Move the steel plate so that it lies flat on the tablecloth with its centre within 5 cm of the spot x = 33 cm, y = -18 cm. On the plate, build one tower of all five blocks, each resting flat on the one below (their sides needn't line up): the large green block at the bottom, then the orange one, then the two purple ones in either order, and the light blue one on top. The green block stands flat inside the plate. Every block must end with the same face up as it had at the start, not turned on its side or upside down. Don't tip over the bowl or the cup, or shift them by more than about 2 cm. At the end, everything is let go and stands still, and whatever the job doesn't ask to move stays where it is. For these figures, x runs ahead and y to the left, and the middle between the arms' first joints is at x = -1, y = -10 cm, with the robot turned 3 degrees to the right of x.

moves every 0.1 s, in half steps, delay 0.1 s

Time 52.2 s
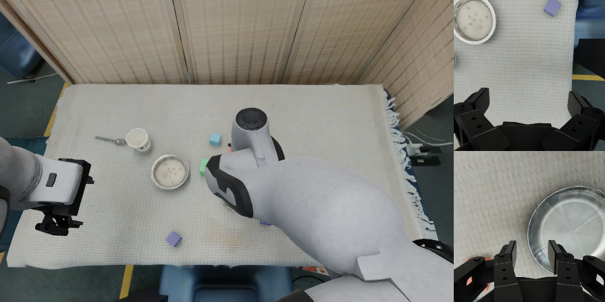C567 R512705315501600499474499403036e533566229 L419642275501600501495501400085e411560155

R506492496
R506492496
R506492496
R504492496
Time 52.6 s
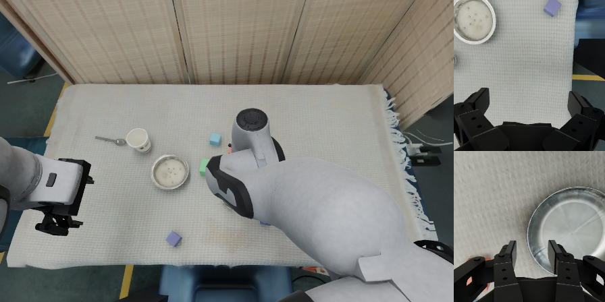C567 R513704315500600499474500403036e533566229 L419642275501600501495501400085e411560155

R504494497
R501496498
hold
hold
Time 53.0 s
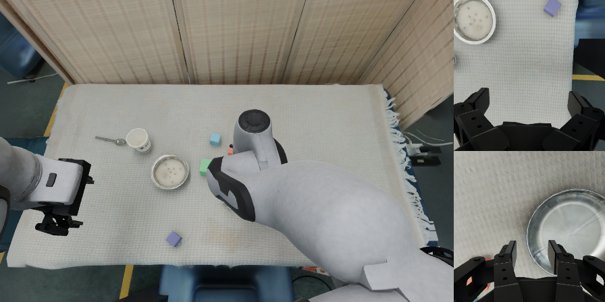C567 R513703314500600500474500404036e533565228 L419642275501600501495501400085e411560155

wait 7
R498512508
R496524512
R496540512
R496552512
R496558512
R498556513
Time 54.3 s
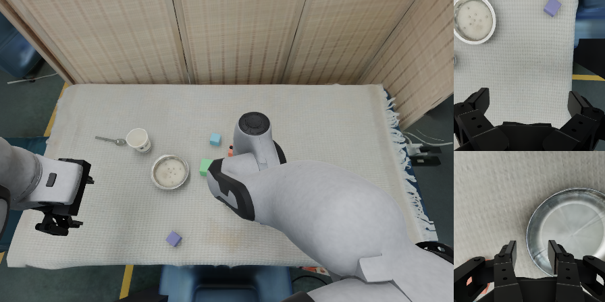C567 R513706314499600501474500404036e533566229 L419642275501600501495501400085e411560155

R500542513
R500534513
R502528514
R501526512
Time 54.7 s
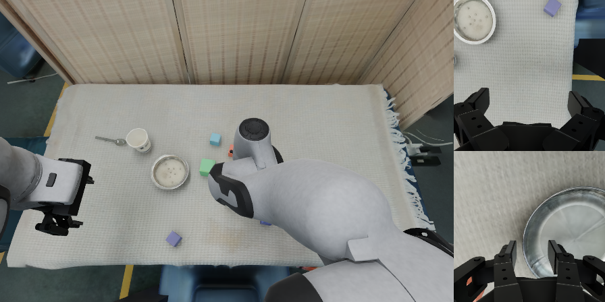C567 R513712314499600500473500404036e533569233 L419642275501600501495501400085e411560155

R502528510
R503530508
R503528508
R503524508
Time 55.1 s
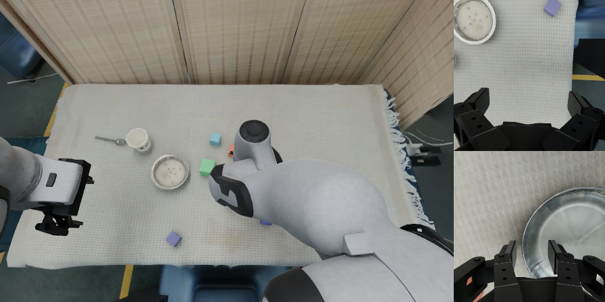C567 R513714313498600500473500404036e533570234 L419642275501600501495501400085e411560155

R502518510
R502514510
R501512512
R501512512
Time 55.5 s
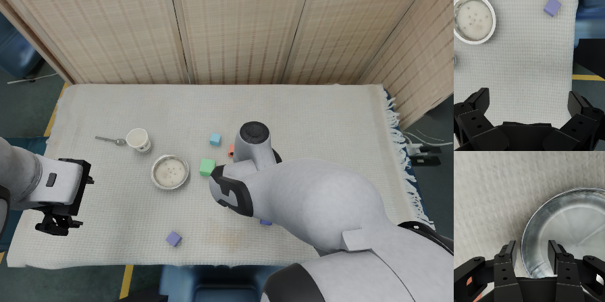C567 R513715313498600500473499404036e533570234 L419642275501600501495501400085e411560155

R501512512
R499510511
R498506508
R499502506
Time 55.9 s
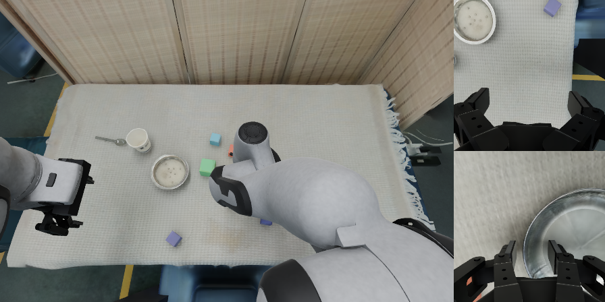C567 R513716314500600500475500403036e533571235 L419642275501600501495501400085e411560155

hold
hold
hold
R502498496
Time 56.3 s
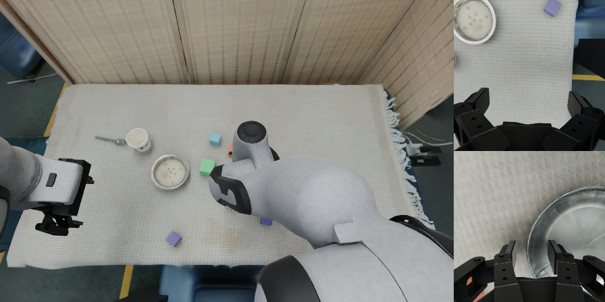C567 R513717315500600500474500403036e532572236 L419642275501600501495501400085e411560155

R502498496
R502498496
R500498496
R500498496
R500498496
R500498496
R500498496498500499464
R500498496498500499464
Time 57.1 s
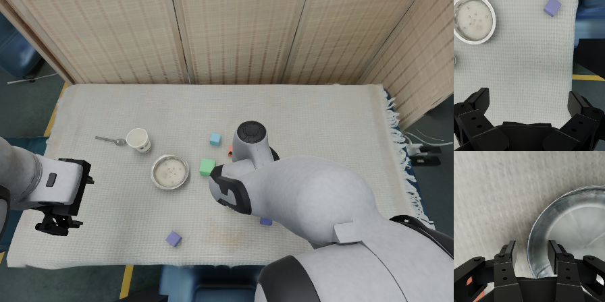C567 R513717315500600500474500404035e532572236 L419642275501600501495501400085e411560155

R500496496498500499466
R501498498500500500481
R502494496495500502484
R503490495489500504484
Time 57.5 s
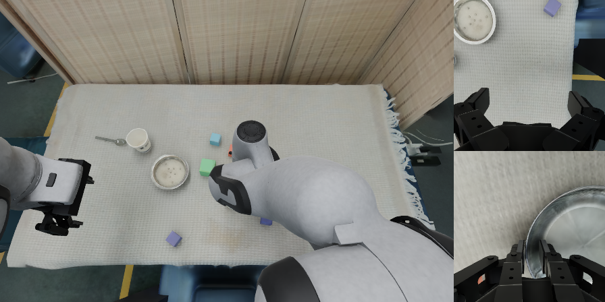C567 R513716315500600500474500404016e532571236 L419642275501600501495501400085e411560155

R504484493477500506484
R502482492468500511490
R499478497458500517490
R494480504454498522486
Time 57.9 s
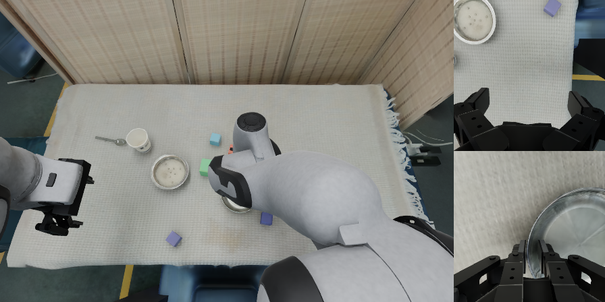C567 R514714313501599489472490405013e533572236 L419642275501600501495501400085e411560155

R489486513450498524488
R486494520449498526490
R481500524448500528492
R480502526450500529493
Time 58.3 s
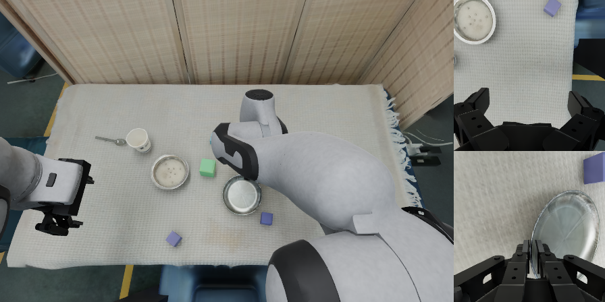C567 R516708311496593464472464411007e536576240 L419642275501600501495501400085e411560155

R480500528452500530494
R479496530451500532495
R464476505466500528500
R447456481479500525500
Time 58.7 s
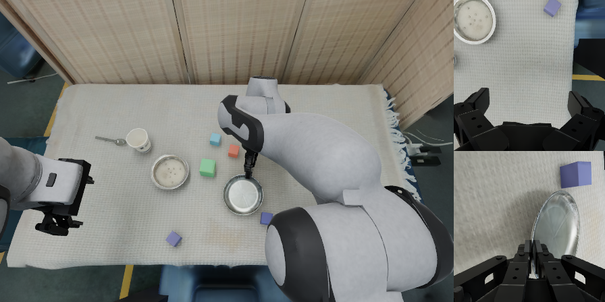C567 R516706311491580441474441423004e538586249 L419642275501600501495501400085e411560155

R437462451491500522496
R433468427497500519496
R438478409501500516496
R453484423503502513496
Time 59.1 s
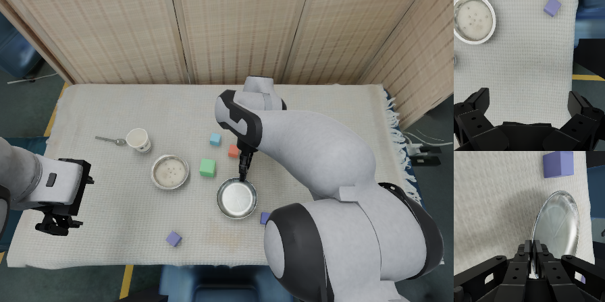C567 R509704305487575435478434428004e538587250 L419642275501600501495501400085e411560155

R458498426503504513496
R461506434504504511496
R460514440504504511496
R460514445504504511496
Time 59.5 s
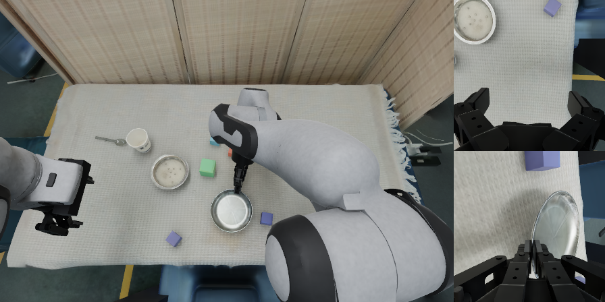C567 R506706296487575435478434428004e537583247 L419642275501600501495501400085e411560155

R462508455502504510496
R468506466504504511496
R474504476505504509496
R478502482505504509496
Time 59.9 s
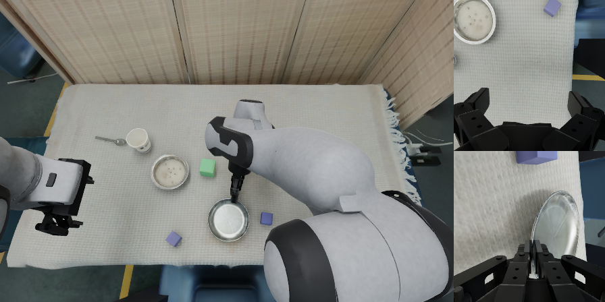C567 R504710290487575435479434428004e536581246 L419642275501600501495501400085e411560155

R478502485505504509496
R478502485505504509496
R476504486504504511496
R478502487502504510496
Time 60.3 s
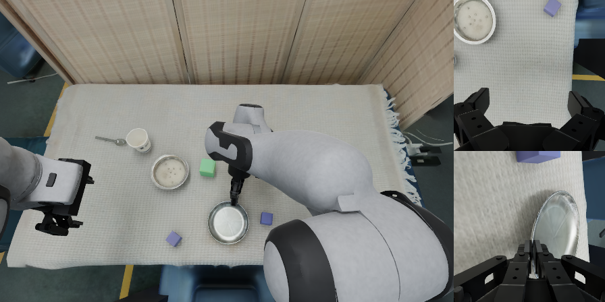C567 R504712288487575435478434428004e536581245 L419642275501600501495501400085e411560155

R477500489505504509496
R478500489505504509496
R478500491505504509496
R478500491505504509496
R478500491505504509496
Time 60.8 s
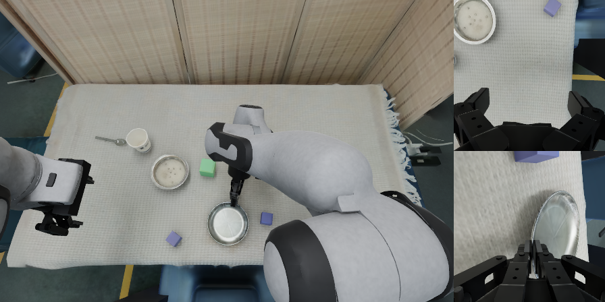C567 R504712288486575435478434428004e536581245 L419642275501600501495501400085e411560155

R480500495505502509496
R486498497503500508496
R493498501502498505496
hold
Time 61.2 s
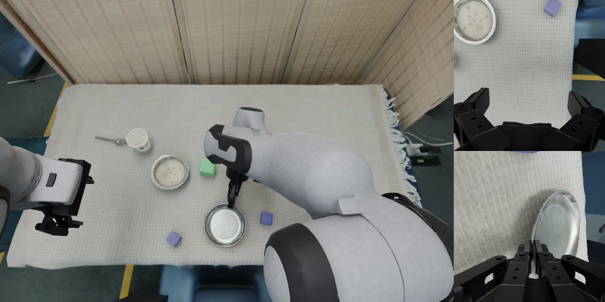C567 R501712286484575436479434428004e536580244 L419642275501600501495501400085e411560155

hold
hold
hold
hold
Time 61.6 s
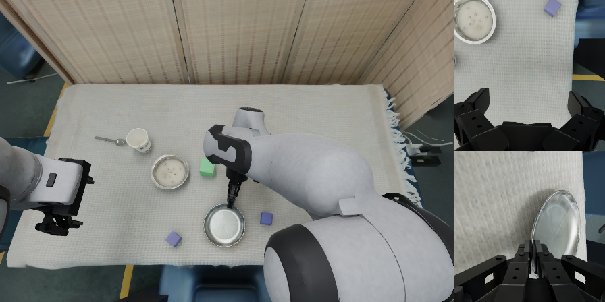C567 R501712286483575437480434427004e536580244 L419642275501600501495501400085e411560155

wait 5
R501498503500502500514
R501496503500500500514
R502492505500500500514
R501488503
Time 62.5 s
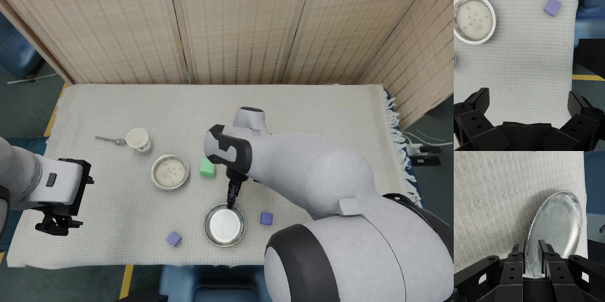C567 R501712287483576437480435427016e536580244 L419642275501600501495501400085e411560155

R504478511
R509468518
R507446530503500499500
R506428537508498497500
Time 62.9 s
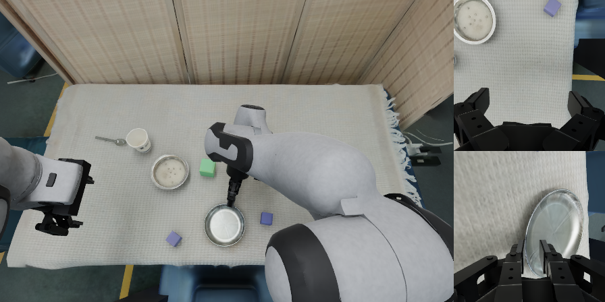C567 R501711289482577438479436426018e536579244 L419642275501600501495501400085e411560155

R491424545521498493517
R474426548530496488517
R460440549539496484532
R453456546544498479520
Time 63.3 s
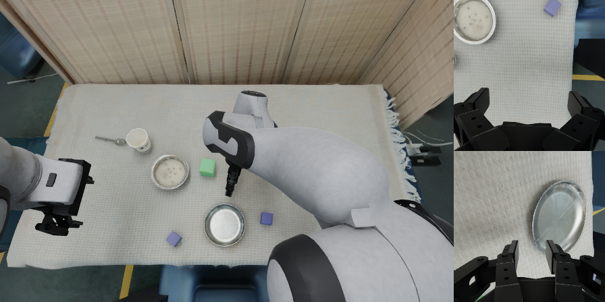C567 R499703299482583448479445419033e536576241 L419642275501600501495501400085e411560155

R453472541545498476532
R455482536545498476520
R459488538545498476532
R464492536542500478520
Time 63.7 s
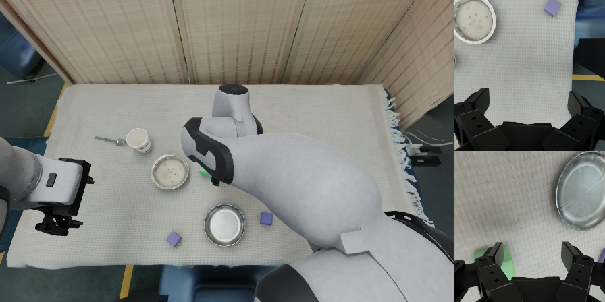C567 R490699309488595470477468408066e531571236 L419642275501600501495501400085e411560155

R478492522531500482516
R487496518526500484506
R494496517524502483500
R497498516522502482500
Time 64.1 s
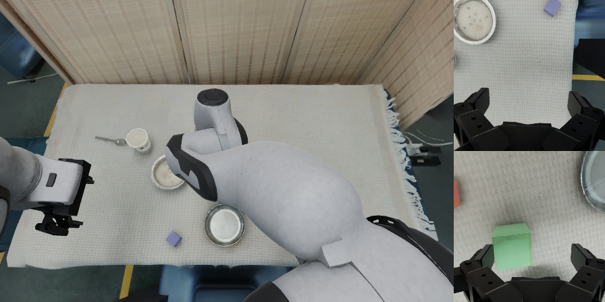C567 R483699316492599487476485404084e528570234 L419642275501600501495501400085e411560155

R496498512519502485500
R498496504513502487500
R502500501510502489500
R504502500508502488500
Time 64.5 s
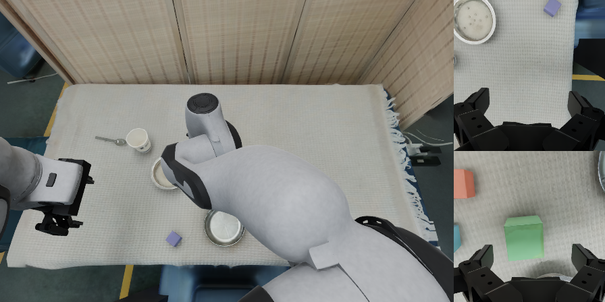C567 R481699319495600495476494403085e526570233 L419642275501600501495501400085e411560155

R504506502507502490500
R501510503505502489500
R498514504505502489500
R501514503504502491500
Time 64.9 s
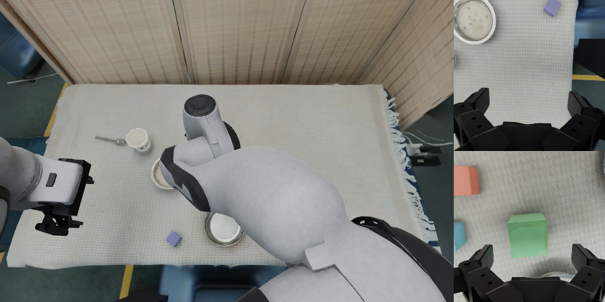C567 R480699320496600498475497403085e525570233 L419642275501600501495501400085e411560155

R502512501504502491500
R504510500502502492500
R505510498502502492500
R505508498502502492500
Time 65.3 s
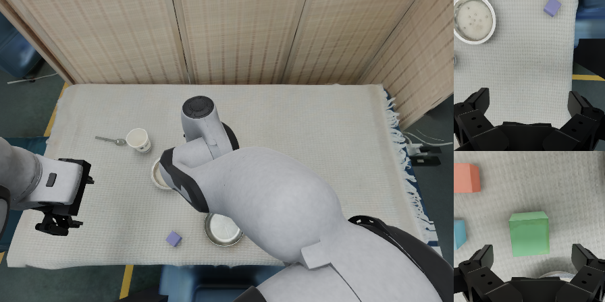C567 R480700321496600499475498403085e524571233 L419642275501600501495501400085e411560155

R505508498502502492500
R504508497502500492500
R502506496
hold
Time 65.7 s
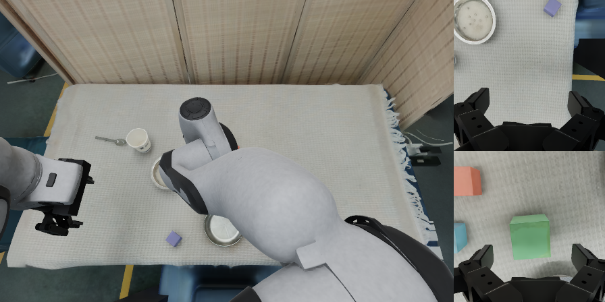C567 R480701320499600500475500403085e524571233 L419642275501600501495501400085e411560155

hold
hold
R504498502
hold
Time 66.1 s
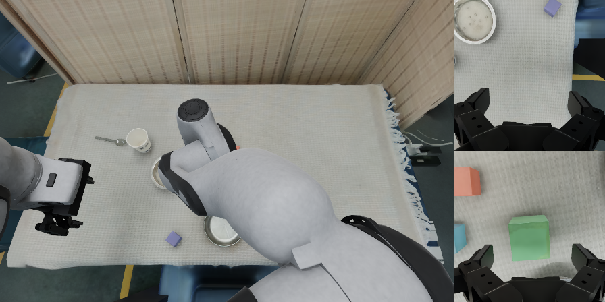C567 R480701320500600500475500403085e523571233 L419642275501600501495501400085e411560155

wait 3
R498504508499494502500
R497512514499490502500
R496536518499486502500
R494558522499484502500
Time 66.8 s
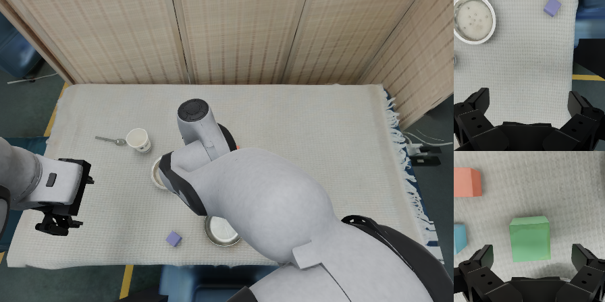C567 R481702320501600500476501403085e523572234 L419642275501600501495501400085e411560155

R497572516499486502500
R499578511499490502500
R500562509499494502500
R499540511
